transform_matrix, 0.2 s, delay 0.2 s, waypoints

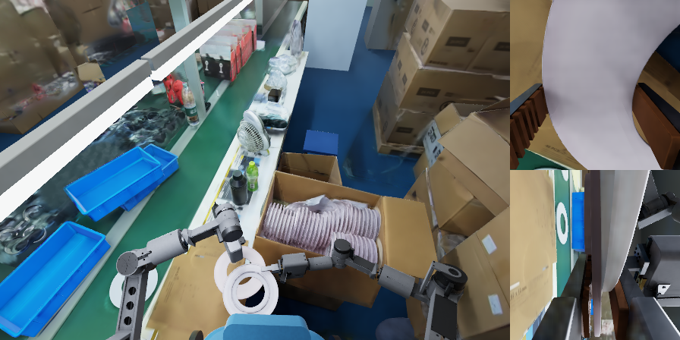R 307 2 165, -14 99 0, 0 0 100, 9. L 368 129 171, 0 0 -100, -89 -46 0, 48. Camera -43 10 1081, 69 4 -72, 3 -100 -2
right matrix: -0.990 -0.003 -0.142 0.307 -0.142 0.004 0.990 0.002 -0.002 1.000 -0.004 0.165; gripper: 0.009
left matrix: 0.456 -0.890 0.000 0.368 -0.890 -0.456 0.004 0.129 -0.004 -0.002 -1.000 0.171; gripper: 0.048

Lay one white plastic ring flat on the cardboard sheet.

right matrix: -0.990 -0.002 -0.139 0.304 -0.139 0.003 0.990 -0.002 -0.002 1.000 -0.003 0.165; gripper: 0.006
left matrix: 0.464 -0.886 0.000 0.367 -0.886 -0.464 -0.001 0.129 0.001 0.001 -1.000 0.171; gripper: 0.005
